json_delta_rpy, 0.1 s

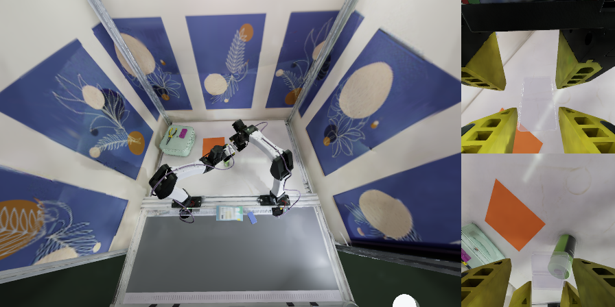R 354 -40 173, 26 33 -91, -70 -58 -41, 61. L 322 -13 168, 70 -59 -40, -72 -56 -42, 38. Camera -166 -16 942, 51 1 -86, -2 -100 -2

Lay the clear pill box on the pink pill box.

{"right": {"position": {"x": 0.0, "y": -1.2, "z": 1.1}, "rotation": {"roll": -0.1, "pitch": -0.1, "yaw": 0.1}, "grip": 0.67}, "left": {"position": {"x": -1.3, "y": 1.0, "z": -0.4}, "grip": 0.00}}
